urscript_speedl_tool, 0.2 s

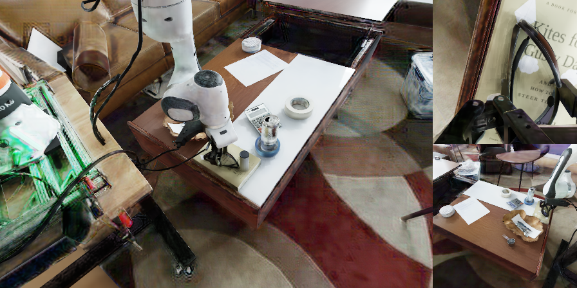R -52 674 471, 0 100 0, 38 -1 93, 55. Camera 725, -8 78 62, 99 11 0

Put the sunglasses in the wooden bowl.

speedl(in_tool([-0.002, -0.001, -0.051, 0.00, 0.00, 0.00]), a=5)
rq_move(210)
